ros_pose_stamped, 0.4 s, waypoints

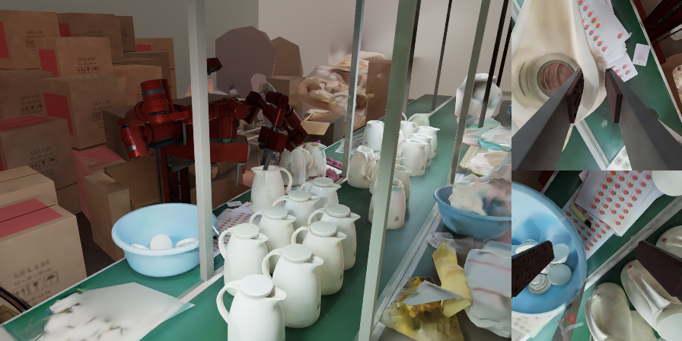R 287 -210 262, -12 5 -99, 72 69 -5, 90. L 274 90 232, -15 -26 -95, -88 48 1, 21. Camera 1133 -1244 794, -53 78 -34, 83 56 0
right_pose: {position: {x: 0.2870, y: -0.2103, z: 0.2619}, orientation: {x: -0.391, y: -0.918, z: 0.000, w: 0.064}}
right_gripper: {position: 0.0904}
left_pose: {position: {x: 0.2741, y: 0.0903, z: 0.2324}, orientation: {x: 0.506, y: -0.849, z: 0.073, w: 0.133}}
left_gripper: {position: 0.0215}

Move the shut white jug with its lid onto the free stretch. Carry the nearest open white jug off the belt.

right_pose: {position: {x: 0.2367, y: -0.3053, z: 0.2383}, orientation: {x: -0.326, y: -0.940, z: 0.051, w: 0.082}}
right_gripper: {position: 0.0892}
left_pose: {position: {x: 0.2584, y: -0.0030, z: 0.2303}, orientation: {x: 0.607, y: -0.781, z: 0.089, w: 0.118}}
left_gripper: {position: 0.0000}
